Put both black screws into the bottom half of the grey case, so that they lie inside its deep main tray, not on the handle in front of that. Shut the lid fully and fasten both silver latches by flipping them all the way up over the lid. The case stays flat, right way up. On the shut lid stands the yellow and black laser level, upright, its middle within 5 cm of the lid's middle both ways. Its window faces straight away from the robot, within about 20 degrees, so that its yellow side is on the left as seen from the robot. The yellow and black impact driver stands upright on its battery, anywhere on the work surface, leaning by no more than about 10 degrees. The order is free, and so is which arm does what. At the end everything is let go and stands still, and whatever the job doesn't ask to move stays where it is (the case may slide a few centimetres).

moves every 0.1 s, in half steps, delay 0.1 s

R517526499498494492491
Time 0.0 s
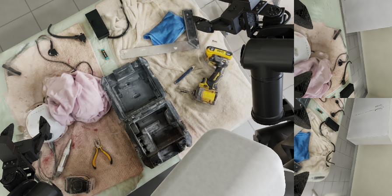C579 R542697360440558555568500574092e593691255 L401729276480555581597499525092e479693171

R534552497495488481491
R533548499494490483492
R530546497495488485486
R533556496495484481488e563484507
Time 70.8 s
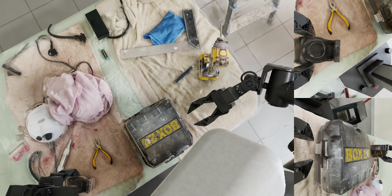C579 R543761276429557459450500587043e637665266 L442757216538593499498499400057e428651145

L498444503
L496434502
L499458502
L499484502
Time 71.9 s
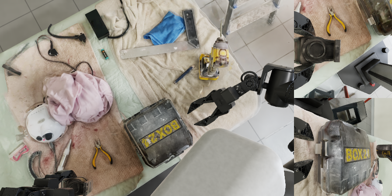C579 R543761276429557459450500587043e637665266 L441746217537593499498500400057e424640144

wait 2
L512472507509508508490
L520446514515516514490
L518456506510516511490
L528456512510518511490e525514466
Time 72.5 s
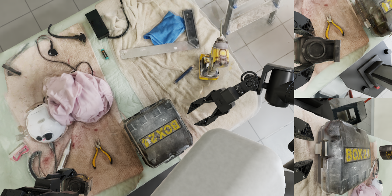C579 R543761276429557459450500587043e637665266 L443739219531595504490507401057e422633143

L539440521514522515490
L556444543518522513490
L558466544513520513490
L554478534509522512490
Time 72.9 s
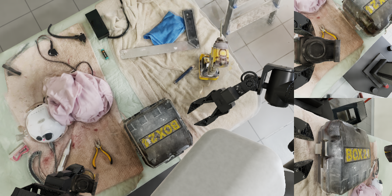C579 R543761276429557459450500587043e637665266 L452730225523597509475514404057e422630144

L552486531506522510490
L532498517500514507490
L536506510496520511490
L555506526499522509490
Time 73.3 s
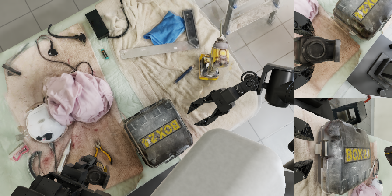C579 R543761276429557459450500587043e637665266 L460729231518598509465515407057e413615166

L567498540502528508490
L568500538499526506490
L569500541497526505490
L542500527500518504490
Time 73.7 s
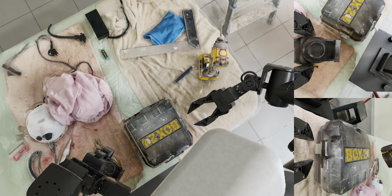C579 R543761276429557459450500587043e637665266 L473728239514599505448511415057e412611190

L539500528498516503490
L550502534493520503490
L563500547495526501490
L563500547493524500490
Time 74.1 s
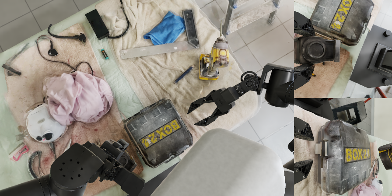C579 R543761276429557459450500587043e637665266 L482728244512599499437507423057e416612208

L564500545489524498490
L556500543490522497490
L554500546491522495490
L558500544487522495490
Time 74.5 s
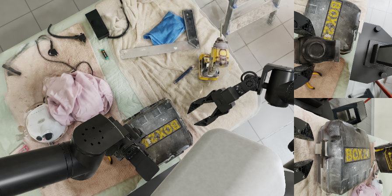C579 R543761276429557459450500587043e637665266 L494728252513598488425502434057e424614224

L549500539489518496490
L548504540488518493490
L547504535486518492490
L546504537488514493490
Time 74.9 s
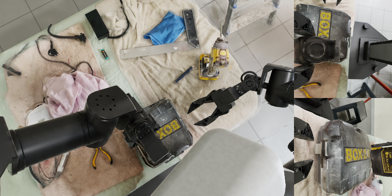C579 R543761276429557459450500587043e637665266 L505728259516595474416499446057e433619234

L524504522493508496490
L519510516496504495490e513534510
L519514511495506497490e514542508
L524516514496506495490
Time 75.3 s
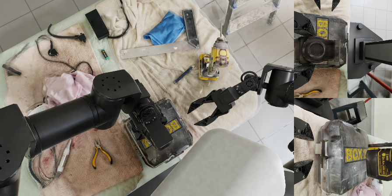C579 R543761276429557459450500587043e637665266 L508730262517594470414499449057e438623238

L523512512496504495490
L514510511497502498490
L509506505
L506508501e498530492
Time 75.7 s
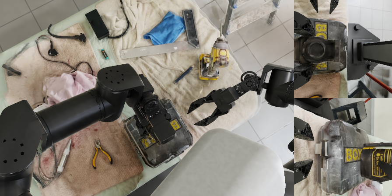C579 R543761276429557459450500587043e637665266 L511731264518593467413499451057e440628240

L504512500e496536491
L507516500
L505514503
L503508502500500500536
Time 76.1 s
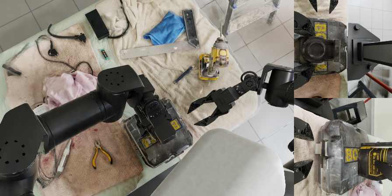C579 R543761276429557459450500587043e637665266 L511734264518593467413499451057e440632239

L503504499500502500536
L503504499500500500533e498510496
L500504500500500500518e498510496
L498504499500500500506
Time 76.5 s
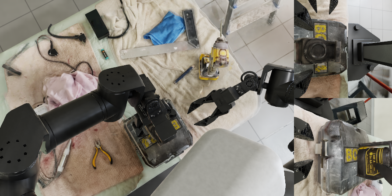C579 R543761276429557459450500587043e637665266 L512734264518593467412500452092e441633239

L497504501
L497504501
hold
hold
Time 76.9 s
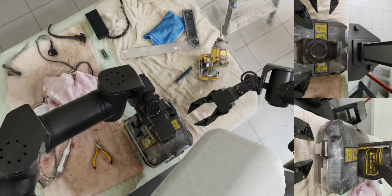C579 R543761276429557459450500587043e637665266 L512734264518593467412500452093e440632239

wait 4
L494466510
L487432522
L482412538505492499500
L482410538505486499500
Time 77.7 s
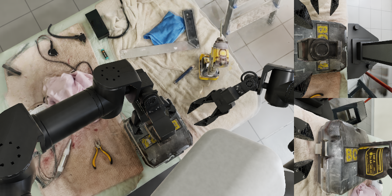C579 R543761276429557459450500587043e637665266 L509722268519593468414500449093e436628236

L475442515508476498500
L470476496512466495500
L467508473510464494500e435502426
L469524465509464493500
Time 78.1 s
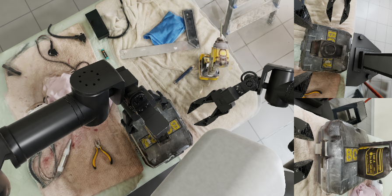C579 R543761276429557459450500587043e637665266 L504717268527594480426506433093e428624228

L476532458505464491494
L476534458503464490494
L476534458502464489490
L475536460503464488493
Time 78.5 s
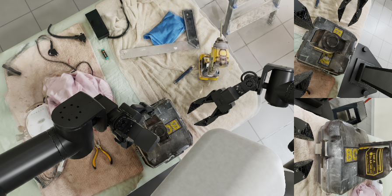C579 R543761276429557459450500587043e637665266 L499725261539592494450515415085e418628210

L475536460503464488491
L473536459501464487493
L475534460499464486491
L475536460499464483493
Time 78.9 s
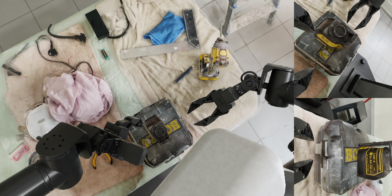C579 R543761276429557459450500587043e637665266 L494732254548588507476521405076e413632193

L475536460497464482490
L473536459497464482493
L474536461498466480491
L475538460494466478493
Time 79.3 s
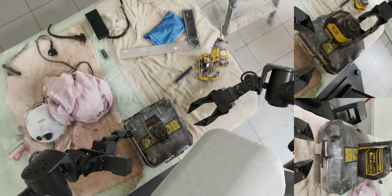C579 R543761276429557459450500587043e637665266 L490737248556581518499523403067e412635180

L475544464494468478491
L477546465494468478493
L482550468493468477491
L486554473491470476493
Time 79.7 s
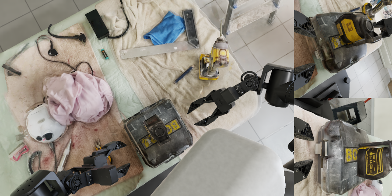C579 R543761276429557459450500587043e637665266 L486745243563571530526518405058e414638172

L495556481491474476491
L503552488492478479493
L503538490495484485500
L507528497497490489494
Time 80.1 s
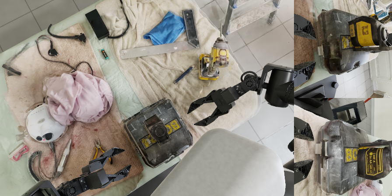C579 R543761276429557459450500587043e637665266 L486754241568563538543508410049e415645173

L511524502496492491495
L510522506497494493500
L509516505499494495500
L506512506499494495500
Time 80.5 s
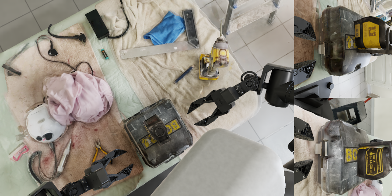C579 R543761276429557459450500587043e637665266 L488758241570560540547504412045e417649175

L507512504499496495500
L506514506499496495500
L506514506499496495500
L502508504
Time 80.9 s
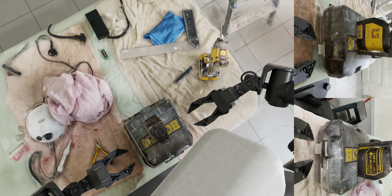C579 R543761276429557459450500587043e637665266 L489761241571557541550501413045e418652177

hold
hold
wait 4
R487512490 L514512508
R476522481501500503500 L525522517
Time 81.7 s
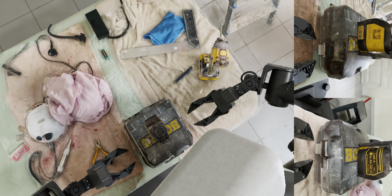C579 R542762275429557459450499587043e635667265 L490763243571557542550501414044e420655179

R465532472 L537530520
R463532476 L536532521
R471522483 L529526515
R489512496500500500460 L512512507499500502460
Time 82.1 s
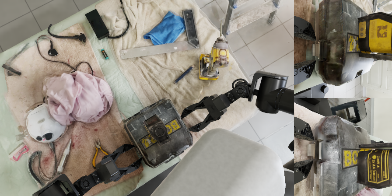C579 R536767271428556459450499586043e632671263 L496767247571557542550501413044e422659183

R497504501500500500460 L500506500499500502460
R497500498500500500465 L503498499500500500465
R496500500500502500467 L503498499500500500467
R496500500500502500466 L503498499500500500467
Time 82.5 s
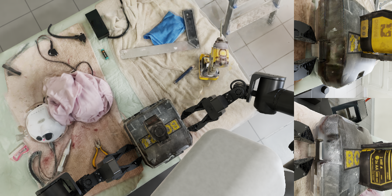C579 R536768271428557459450499586034e632671263 L496768247570558542551501414034e422659184

R497500501500502500466 L503498499501502498467
R499500502508502486490 L499498497492502514490
R502500504516500472490 L498500496484500528490
R505500503519500467490 L498496496482500534490
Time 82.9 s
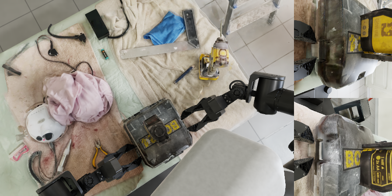C579 R537768271437568464450499586034e634668264 L495769246562569537550501414034e420655185

R505498503519502467490 L496496495481500533490
R507498504519502467490 L496494495481500533490
R505498503521500468490 L496494495481500533490
R505496503520500466490 L498494496481502533490
